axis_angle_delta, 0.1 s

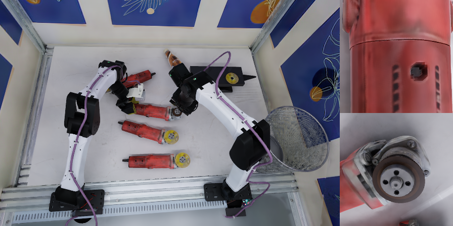R 342 -110 143, 13 7 -99, -64 -76 -14, 40. L 392 84 32, -35 -52 -78, -94 20 28, 50. Camera -18 23 925, 39 -10 -91, -6 -99 9

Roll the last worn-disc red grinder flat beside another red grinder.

right position: 0.0 0.0 0.0; gripper: 4.0
left position: 0.1 -0.3 -0.1; rotation: -0.97 0.08 0.23 1.1; gripper: 0.7
